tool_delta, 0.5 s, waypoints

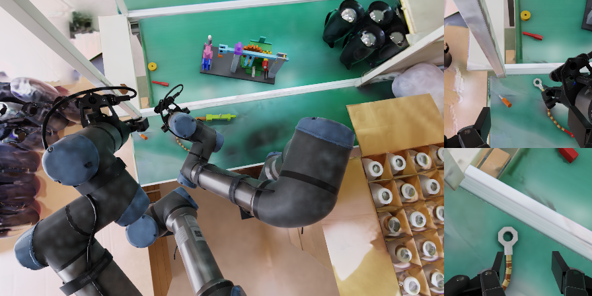R -144 915 274, -25 90 35, 75 -4 66, 50. L -233 616 169, -6 88 47, 99 -2 17, 78. Camera 994, 8 99 15, 100 -8 0

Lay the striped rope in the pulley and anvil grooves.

R503478505505501498501 L500500500500500499499
